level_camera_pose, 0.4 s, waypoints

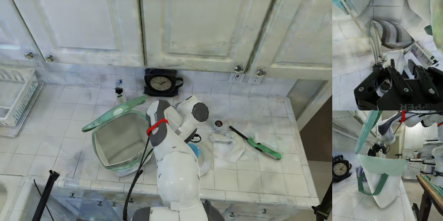R 5 947 660, -33 78 53, -93 -36 -5, 39. Camera 1136, 0 81 58, 100 0 0
R501737415467578553407464495039

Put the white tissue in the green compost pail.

R499744424468577555407465495039
